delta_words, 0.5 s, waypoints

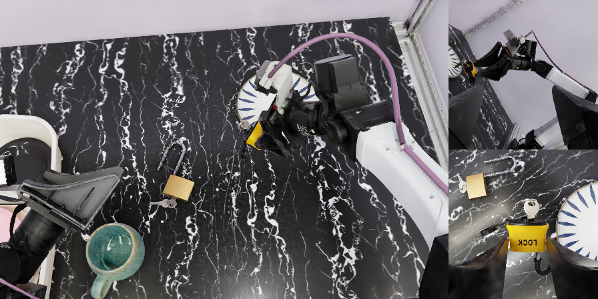R 69 696 354, -75 59 31, 44 10 89, 46. L -176 558 215, 57 -29 77, 19 -86 -47, 86. Camera 847, -1 91 42, 100 1 0

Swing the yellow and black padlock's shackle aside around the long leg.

R right 15 down 80 near 22 tipaway 3 ccw 5 tipright 10 close 46 L left 10 down 7 near 9 tipnear 3 cw 1 tipleft 1 open 1
